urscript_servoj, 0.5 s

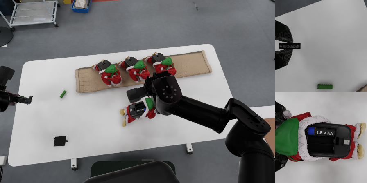R joints -63 -29 81 -97 28 50 91, 447 -118 83, -6 -7 -100, 96 27 -7, 47. L joints -36 48 -18 -68 -7 62 -61, 495 541 59, 28 -10 -96, -32 -95 0, 13. Camera 152 -10 922, 41 -2 -91, -1 -100 1
servoj([-1.1060, -0.5096, 1.4078, -1.6879, 0.4879, 0.8702, 1.5924]) # right
rq_move(128) # right
servoj([-0.6264, 0.8439, -0.3070, -1.1867, -0.1169, 1.0908, -1.0676]) # left
rq_move(219) # left

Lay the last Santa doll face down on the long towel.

servoj([-1.1326, -0.4191, 1.4810, -1.6619, 0.4264, 1.0551, 1.5454]) # right
rq_move(249) # right
servoj([-0.4985, 0.9153, -0.2993, -1.5110, -0.0857, 1.1621, -1.1392]) # left
rq_move(255) # left
